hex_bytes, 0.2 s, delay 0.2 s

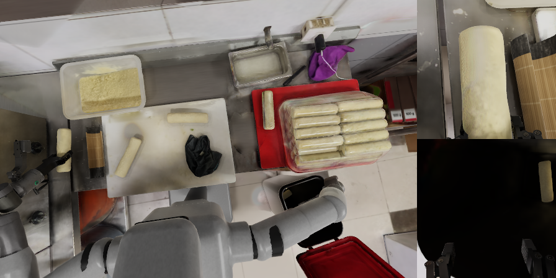R 607 1159 -296, 7 83 -56, -34 54 77, 71. L -609 851 13, 12 81 57, 98 -19 6, 43. Camera 952, 0 100 9, 100 0 0

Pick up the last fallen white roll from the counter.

8008008008008008000007FF80080480080080077F
